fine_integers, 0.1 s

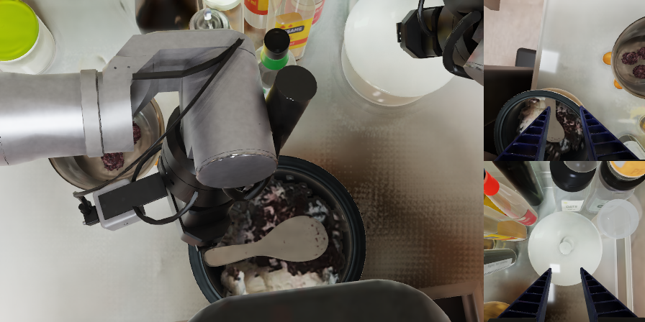R 432 -273 210, 42 -1 -91, 0 -100 0, 43. L 238 65 199, -23 28 -93, 96 21 -17, 42. Camera 159 4 956, 18 -2 -98, -13 -99 0
43217,-27337,20995,30641,-15,6702,4281,23821,6480,19862,-17683,-21409,-1073,4242

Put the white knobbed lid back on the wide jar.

43220,-27335,21000,30623,6,6726,4418,24620,8821,21291,-17681,-21413,-1154,4248
